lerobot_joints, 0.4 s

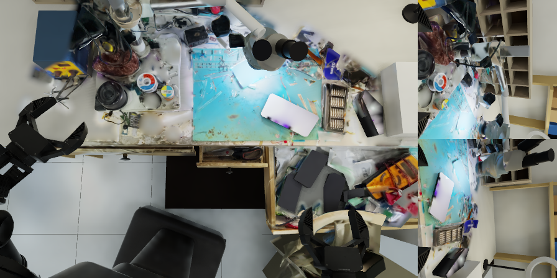R joints 24 -8 -47 -161 -28 63 38, 368 -322 203, 92 28 -27, 29 -96 -3, 94. L joints 24 10 49 -161 30 62 -35, 368 319 206, 92 -29 -26, -30 -95 2, 94. Camera 314 -31 849, 15 4 -99, 35 -94 2
{"right_j1.pos": 23.5, "right_j2.pos": -7.7, "right_j3.pos": -46.7, "right_j4.pos": -160.9, "right_j5.pos": -27.5, "right_j6.pos": 62.8, "right_j7.pos": 37.6, "right_grip.pos": 100, "left_j1.pos": 23.8, "left_j2.pos": 9.7, "left_j3.pos": 48.5, "left_j4.pos": -161.1, "left_j5.pos": 30.4, "left_j6.pos": 62.3, "left_j7.pos": -35.3, "left_grip.pos": 100}

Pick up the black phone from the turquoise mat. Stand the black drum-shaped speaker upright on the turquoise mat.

{"right_j1.pos": 20.3, "right_j2.pos": -17.4, "right_j3.pos": -42.6, "right_j4.pos": -156.5, "right_j5.pos": -26.7, "right_j6.pos": 65.4, "right_j7.pos": 38.5, "right_grip.pos": 100, "left_j1.pos": 22.1, "left_j2.pos": 14.2, "left_j3.pos": 45.5, "left_j4.pos": -160.2, "left_j5.pos": 29.4, "left_j6.pos": 68.7, "left_j7.pos": -32.1, "left_grip.pos": 100}
